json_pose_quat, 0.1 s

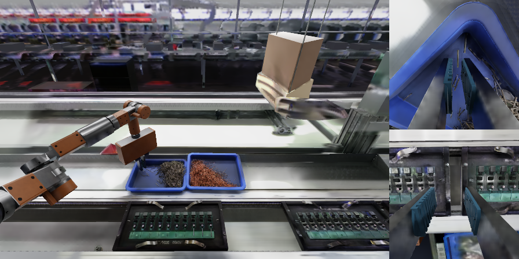R 394 -682 111, 26 0 -96, 0 -100 0, 33. L 665 231 37, 0 0 -100, 74 -67 0, 9. Base. Camera 53 2 608, 85 -1 -53, -1 -100 0
{"right": {"position": [0.394, -0.682, 0.111], "rotation": [0.002, 0.991, -0.001, 0.133], "gripper": 0.033}, "left": {"position": [0.665, 0.231, 0.037], "rotation": [0.001, -0.915, -0.403, 0.000], "gripper": 0.009}, "base": [0.000, 0.000, 0.000]}

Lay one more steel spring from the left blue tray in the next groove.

{"right": {"gripper": 0.034}, "left": {"position": [0.665, 0.230, 0.035], "rotation": [0.001, -0.915, -0.404, 0.000], "gripper": 0.008}}
